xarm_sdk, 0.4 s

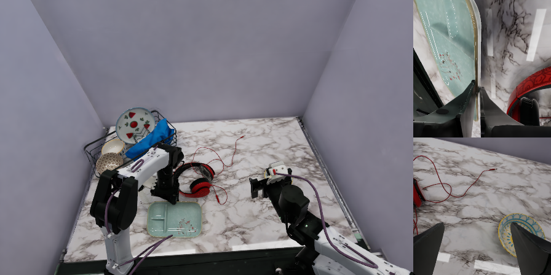R 284 -195 193, 98 18 -11, 19 -97 13, 89. L 261 149 77, -30 13 -95, 95 -8 -31, 4. Camera -119 30 881, 66 -3 -75, -6 -100 -2
right.set_servo_cartesian([284.3, -194.9, 192.6, 132.1, -80.2, 58.7])
right.set_gripper_position(850)
left.set_servo_cartesian([261.2, 148.9, 76.7, -161.9, -5.7, 83.5])
left.set_gripper_position(39)

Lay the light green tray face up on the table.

right.set_servo_cartesian([284.3, -194.9, 192.7, 132.0, -80.2, 58.8])
left.set_servo_cartesian([243.6, 153.5, 75.1, -157.0, -7.8, 89.2])
left.set_gripper_position(0)
